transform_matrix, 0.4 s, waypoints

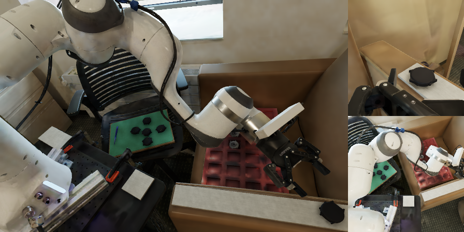R 347 -643 13, -40 -88 -26, -91 40 2, 88. Camera 21 -546 545, 52 48 -71, 52 -83 -19
matrix: -0.090 -0.914 -0.395 0.347 -0.240 0.405 -0.882 -0.643 0.967 0.016 -0.256 0.013; gripper: 0.088

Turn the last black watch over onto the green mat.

matrix: -0.104 -0.913 -0.394 0.344 -0.237 0.408 -0.882 -0.647 0.966 0.001 -0.259 0.005
